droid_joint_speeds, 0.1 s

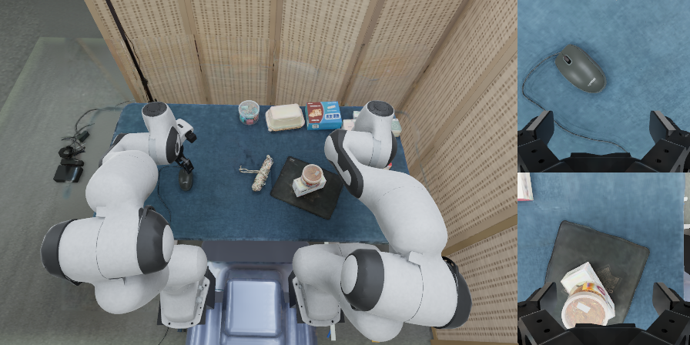R joints 2 -33 -17 -153 -11 121 46, 349 -350 260, 0 0 -100, -99 15 0, 85. L joints 3 -19 -1 -152 -1 133 -2, 397 267 205, 0 0 -100, -64 -77 0, 85. Camera -167 -13 1210, 47 -2 -88, -2 -100 1

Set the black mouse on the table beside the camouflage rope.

[0.00, 0.00, 0.00, 0.00, 0.00, 0.00, 0.00, 0.00, 0.06, 0.45, 0.02, 0.07, -0.04, 0.37, -0.88, 0.00]
